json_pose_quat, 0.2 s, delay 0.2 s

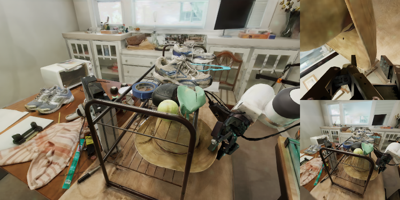R 368 120 168, 29 85 -45, -56 -23 -80, 46. Camera 378 535 602, 46 -72 -52, -85 -53 -1
{"arm": {"position": [0.368, 0.120, 0.168], "rotation": [0.524, -0.783, 0.334, 0.038], "gripper": 0.046}}

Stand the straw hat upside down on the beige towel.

{"arm": {"position": [0.369, 0.120, 0.169], "rotation": [0.527, -0.781, 0.335, 0.033], "gripper": 0.006}}
